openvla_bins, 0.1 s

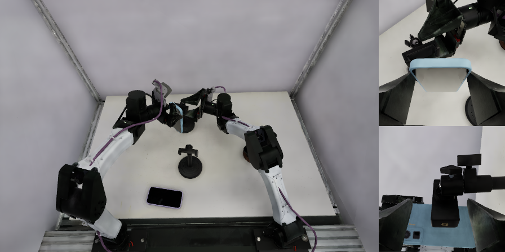R -24 -90 940, -94 -29 20, -3 63 78, 81. L -63 -65 849, 71 -36 61, 69 55 -48, 76. Camera 904, -2 -57 -82

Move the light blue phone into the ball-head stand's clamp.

128 128 128 128 128 128 106 128 128 128 128 128 128 99
